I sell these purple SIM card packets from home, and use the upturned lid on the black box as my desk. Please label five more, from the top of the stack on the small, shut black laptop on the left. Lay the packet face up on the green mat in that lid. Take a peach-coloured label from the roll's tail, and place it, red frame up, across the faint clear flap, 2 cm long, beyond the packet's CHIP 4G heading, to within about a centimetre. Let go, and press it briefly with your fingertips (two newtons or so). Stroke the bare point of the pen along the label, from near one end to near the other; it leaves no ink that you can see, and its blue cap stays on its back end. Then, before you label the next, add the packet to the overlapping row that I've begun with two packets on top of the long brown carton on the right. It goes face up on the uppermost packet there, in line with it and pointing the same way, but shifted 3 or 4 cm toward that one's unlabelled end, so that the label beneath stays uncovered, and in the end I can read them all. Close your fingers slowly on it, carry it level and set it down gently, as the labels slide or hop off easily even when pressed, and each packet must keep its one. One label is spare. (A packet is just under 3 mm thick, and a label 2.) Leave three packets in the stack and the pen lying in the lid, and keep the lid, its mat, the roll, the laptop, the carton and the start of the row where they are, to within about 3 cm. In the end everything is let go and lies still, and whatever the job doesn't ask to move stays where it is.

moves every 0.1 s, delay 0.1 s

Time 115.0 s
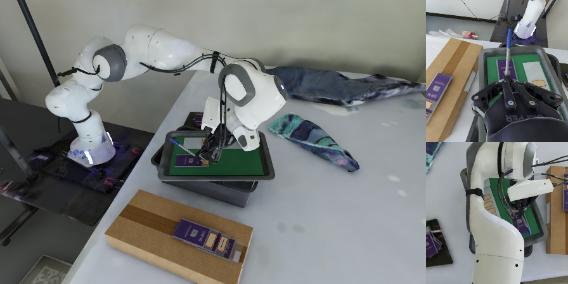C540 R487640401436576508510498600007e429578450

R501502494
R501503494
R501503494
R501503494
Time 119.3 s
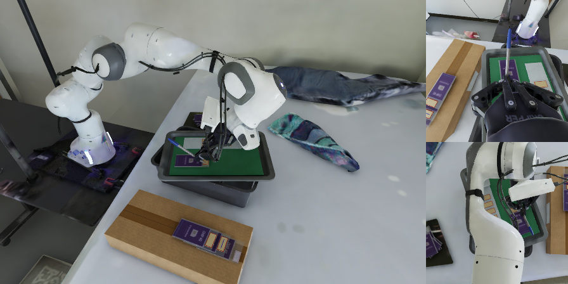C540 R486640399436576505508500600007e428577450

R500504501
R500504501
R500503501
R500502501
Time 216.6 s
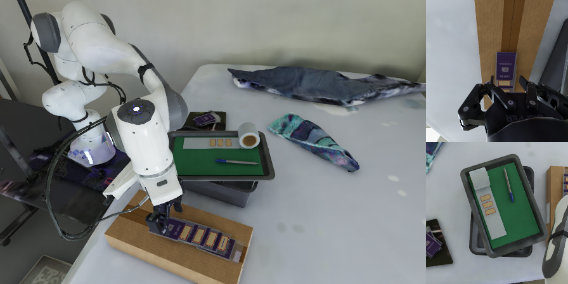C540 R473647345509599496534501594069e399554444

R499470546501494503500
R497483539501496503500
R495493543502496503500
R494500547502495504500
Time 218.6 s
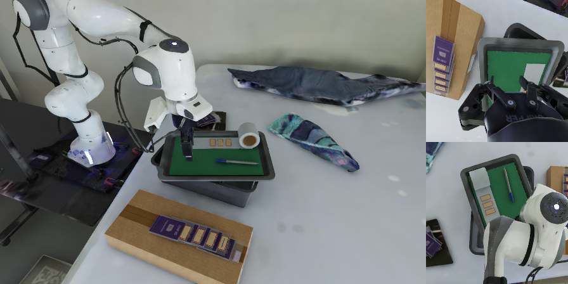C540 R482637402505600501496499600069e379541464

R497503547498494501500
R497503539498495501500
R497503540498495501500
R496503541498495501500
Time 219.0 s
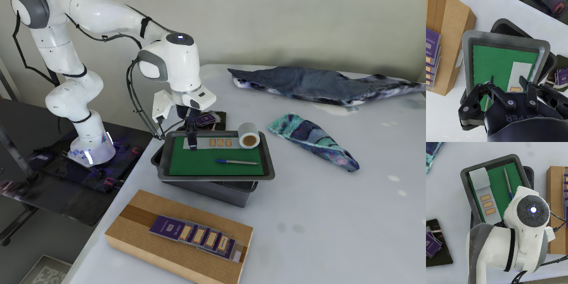C540 R484637415504600501488500599069e376541466

R497504545499494501500
R496503537499496500500
R496503538499495500500
R496503540498495501500
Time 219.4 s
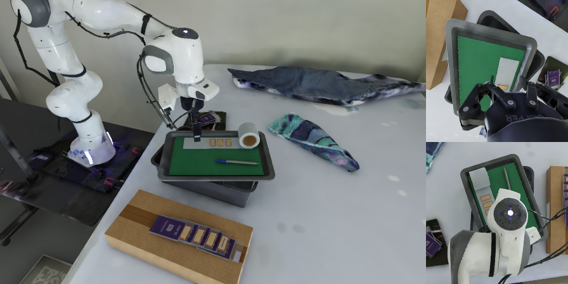C540 R485637426503600501480500598069e374540469

R498503545498494501500
R497503537498495501500
R497504538499495501500
R496504539499495501500
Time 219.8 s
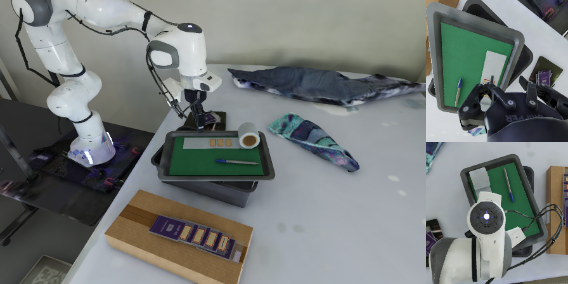C540 R487637439503600501472500596069e373540470

R497505544499494501500
R496504536499496501500
R496506538499496501500
R496508539499496501500
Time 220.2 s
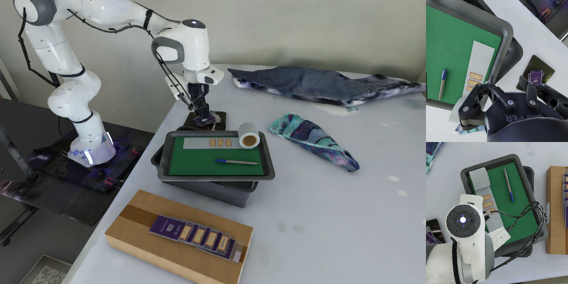C540 R488637450502600501465500594069e372540472

R497511544499495501500
R497510536499497501500
R498513536499497500500
R500516536500497500500
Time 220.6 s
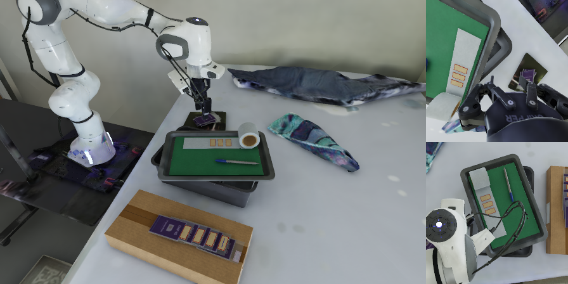C540 R489638462501600500459500591069e372540473

R501520541500496500500
R501519534
R502522535500498501500
R503526536500499501500
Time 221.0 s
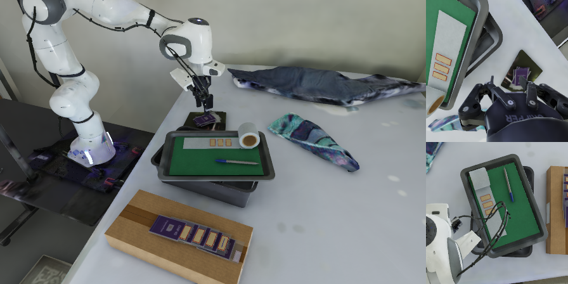C540 R490642473501600500453501588069e374540474

R504529540500499501500
R502525532
R502528532500500500500
R503530532500500500500
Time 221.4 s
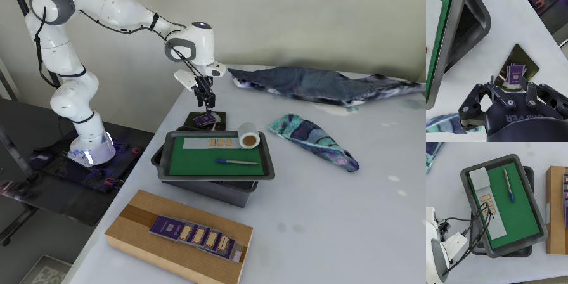C540 R491647482500600500450500587069e377540475

R503533536500499500500
R501528529
R501528528
R501526524500500501500
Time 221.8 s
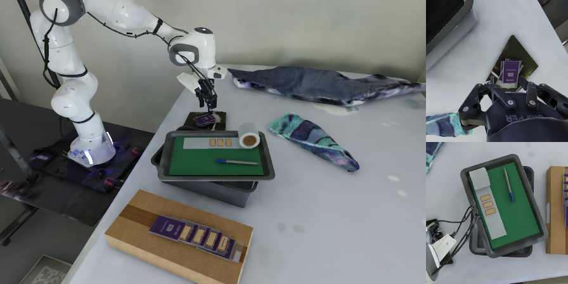C540 R493655493500600500447500585069e383541477

R501525523
R501519517
R501518510
R501518504
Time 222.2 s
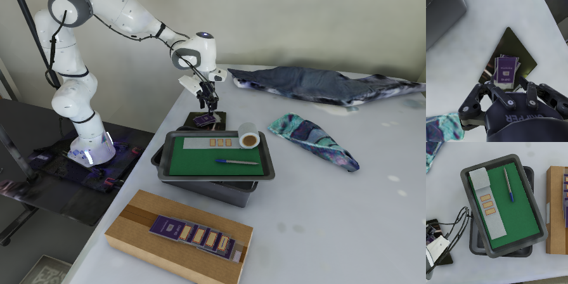C540 R493660499500600501446499584069e386543478

R501517501
R500517501
R499515500
R498513500
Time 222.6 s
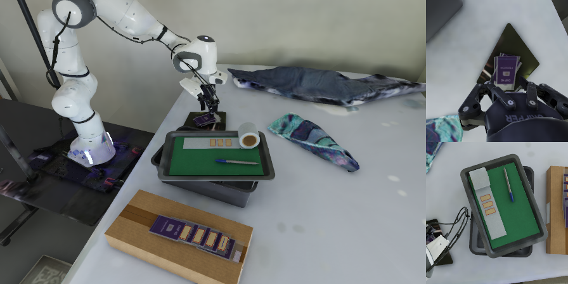C540 R494664499499600501446499584069e389543478

R498511500
R497509500
R497508500
R497508499
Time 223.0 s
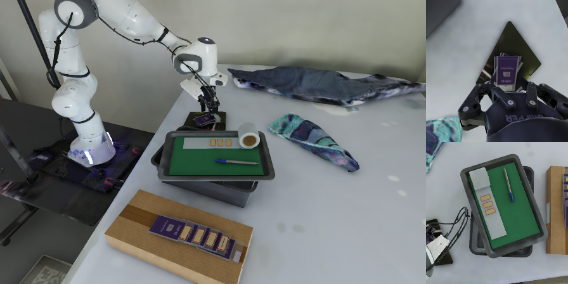C540 R494665500499600502446498584069e390544478

R497508499
R497508499
R496508499
R497507499
R497505500
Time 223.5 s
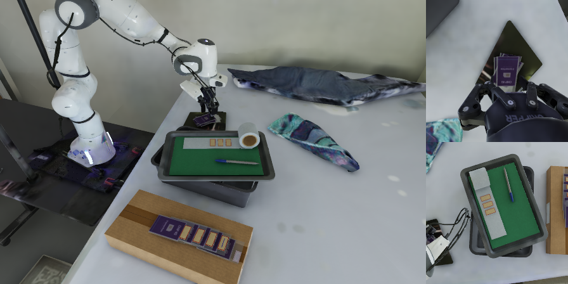C540 R494667500499600501447499585069e390544478

R499503499
R500502499
R500502498
R500503499
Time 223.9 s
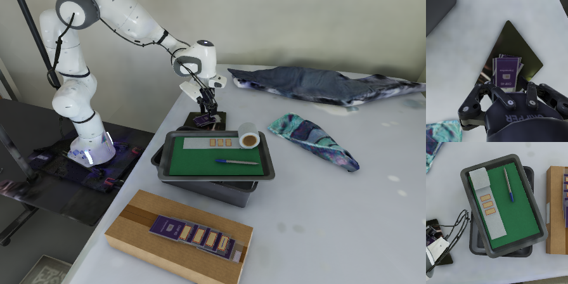C540 R493668500500600500447500585069e391544478

R500503499
R501503499
R501503499
R501503499
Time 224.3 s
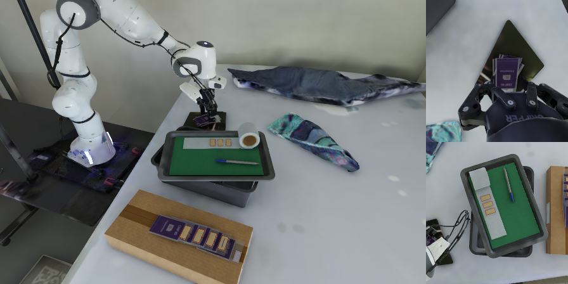C540 R493669500500600500447500585069e391544478

R501503499
hold
hold
hold
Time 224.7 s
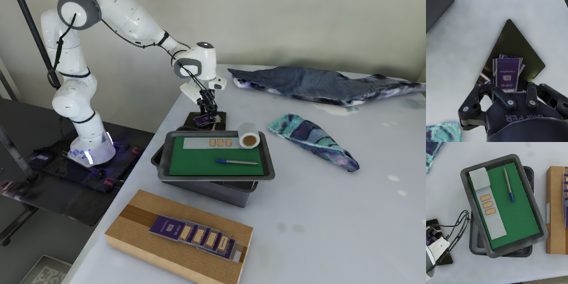C540 R493670500500600500447500585069e392544478

hold
hold
R500499500500500500471
R500499500500500500471
R500499500500500500474
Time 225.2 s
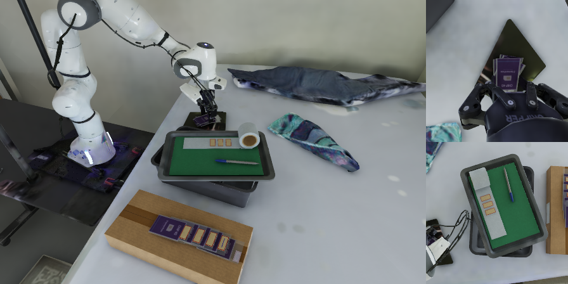C540 R493670499500600500447500585062e392544478

R500499500500500500483
R499500500500500500485
R499500500500500500485
R499500500500500500485
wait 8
R500495500
R500491500
R500483500
R500475500
